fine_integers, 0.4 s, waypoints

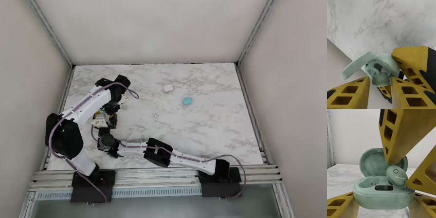R 321 265 106, 99 2 15, 1 -100 8, 57. L 316 250 147, 22 43 -88, -71 -54 -45, 24. Camera -147 -17 938, 50 -2 -87, -3 -100 1
32082,26527,10640,20217,945,23426,5676,31628,25049,14706,-23928,11127,-278,2384

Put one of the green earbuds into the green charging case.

32082,26527,10640,20177,815,23457,1629,31428,25054,15706,-23940,11166,-294,3470
